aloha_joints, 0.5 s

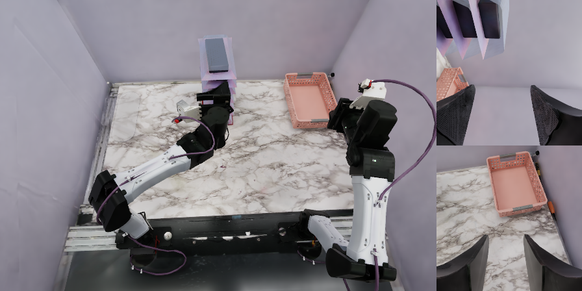R joints -11 54 76 -40 1 0, 283 -358 371, 94 -18 -30, -19 -98 0, 43. L joints -53 89 77 7 -56 -94, 374 2 366, 100 3 -5, 5 -1 100, 68. Camera -148 45 959, 49 -3 -87, -4 -100 1
[-0.933, 1.558, 1.339, 0.123, -0.969, -1.647, 0.79, -0.192, 0.935, 1.332, -0.694, 0.010, 0.001, 0.50]

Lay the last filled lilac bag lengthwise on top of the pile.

done
